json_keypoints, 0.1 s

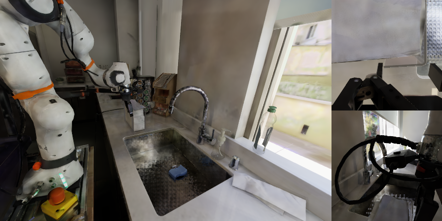R 357 268 147, 16 5 -99, 0 -100 -5, 70. Camera 179 -613 490, 43 84 -33, 89 -44 5
{"arm": {"points": [337.1, 262.1, 265.5, 356.7, 312.7, 149.4, 356.7, 222.9, 145.1]}}

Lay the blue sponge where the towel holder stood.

{"arm": {"points": [329.7, 261.5, 267.7, 349.1, 311.7, 151.5, 349.2, 222.2, 147.4]}}
